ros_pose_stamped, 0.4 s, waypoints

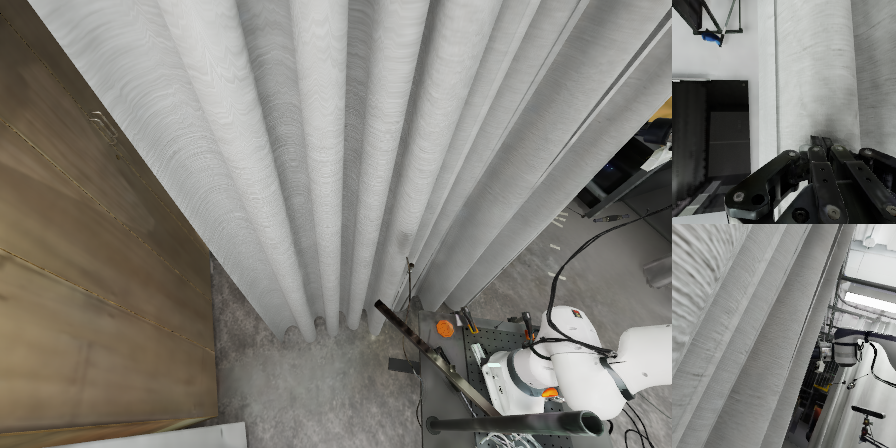R 721 -210 557, 74 51 -43, -57 82 1, 5. Camera -182 588 1143, 55 7 -83, 13 -99 0
pose: {position: {x: 0.7212, y: -0.2102, z: 0.5573}, orientation: {x: -0.248, y: 0.809, z: 0.162, w: 0.508}}
gripper: {position: 0.0045}

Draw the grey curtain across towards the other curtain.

pose: {position: {x: 0.7385, y: -0.2344, z: 0.5572}, orientation: {x: -0.247, y: 0.806, z: 0.155, w: 0.515}}
gripper: {position: 0.0000}
